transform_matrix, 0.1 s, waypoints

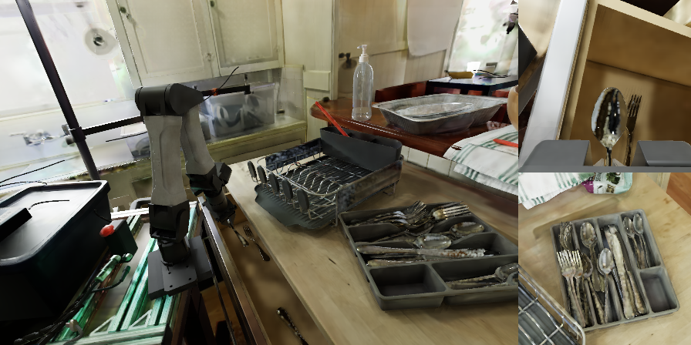R 182 204 -99, 15 49 -86, 95 17 27, 8. Camera 51 -532 444, 30 85 -43, 92 -38 -11
matrix: -0.274 0.950 0.154 0.182 0.856 0.168 0.489 0.204 0.439 0.265 -0.859 -0.099; gripper: 0.008

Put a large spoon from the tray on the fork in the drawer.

matrix: -0.252 0.955 0.157 0.194 0.847 0.139 0.513 0.208 0.468 0.262 -0.844 -0.112; gripper: 0.000
